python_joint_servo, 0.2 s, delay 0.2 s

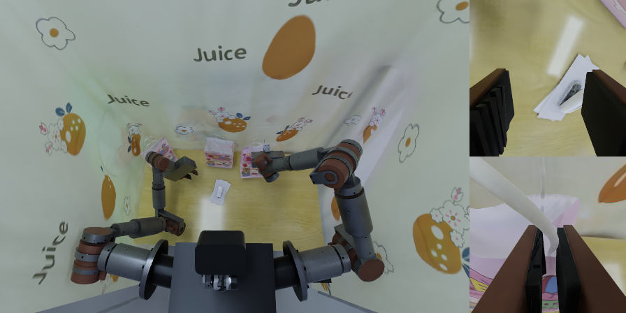R joints 40 102 -49 -99 82 51 120, 479 -180 276, 69 -5 -72, 2 -100 9, 6. L joints -109 -111 95 -118 -11 125 -51, 410 195 118, 3 -48 -88, 36 -81 46, 37. Camera 1 -24 1309, 40 0 -92, 1 -100 1
right.servo_j([0.704, 1.772, -0.862, -1.732, 1.433, 0.896, 2.092])
right.gripper.move(0.006)
left.servo_j([-1.900, -1.937, 1.659, -2.052, -0.197, 2.182, -0.897])
left.gripper.move(0.037)

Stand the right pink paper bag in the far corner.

right.servo_j([0.742, 1.886, -1.202, -1.788, 1.761, 0.759, 2.231])
right.gripper.move(0.002)
left.gripper.move(0.035)
